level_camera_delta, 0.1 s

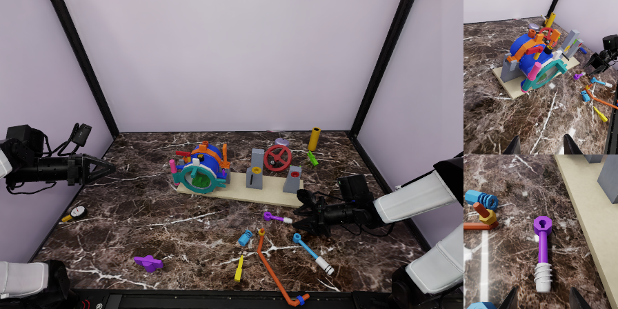R 187 605 404, -83 51 24, 28 1 96, 43. L -339 414 443, 83 38 42, 55 -41 -72, 39. Camera 634, -1 65 76, 100 2 0

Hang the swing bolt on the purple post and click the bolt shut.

R496504505502502499501 L500500500500500500501
